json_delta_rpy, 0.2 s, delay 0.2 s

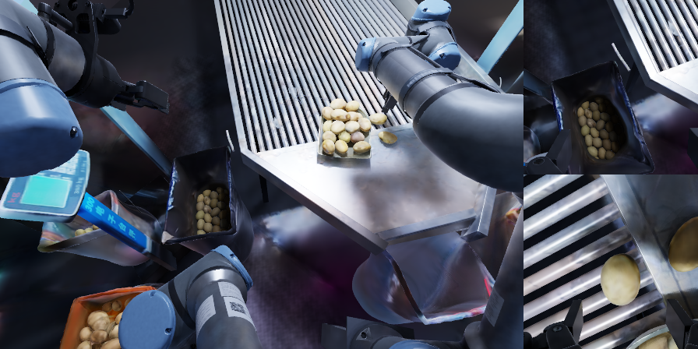R 764 -285 96, 0 0 -100, -99 13 0, 66. L 370 306 418, 46 -2 -89, -1 -100 2, 87. Camera 67 -1 755, 47 14 -87, 16 -98 -7

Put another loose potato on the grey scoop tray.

{"right": {"position": {"x": -0.6, "y": -0.2, "z": -55.8}}}
